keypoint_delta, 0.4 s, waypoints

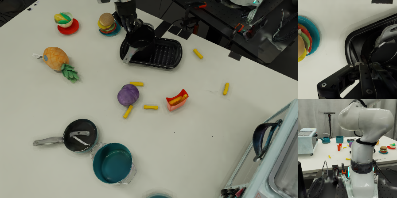R -81 589 593, 3 100 -2, 83 -4 -55, 4. Camera 665, -1 89 45, 100 1 0

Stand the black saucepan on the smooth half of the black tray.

R497500496502501498494501503
